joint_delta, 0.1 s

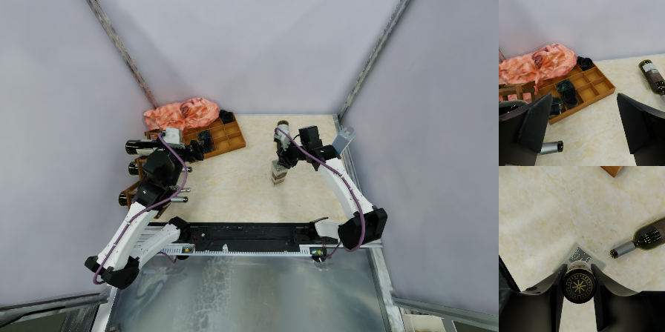R joints 18 74 71 -46 -29 -31, 291 -139 234, 38 65 -66, 86 -51 0, 29. L joints -27 44 56 -14 -19 -1, 288 220 382, 99 -15 -4, -15 -99 1, 86. Camera -140 -20 973, 47 2 -88, 1 -100 -2

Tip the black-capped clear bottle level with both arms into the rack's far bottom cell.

R501497497502504504471 L415507458562388479501
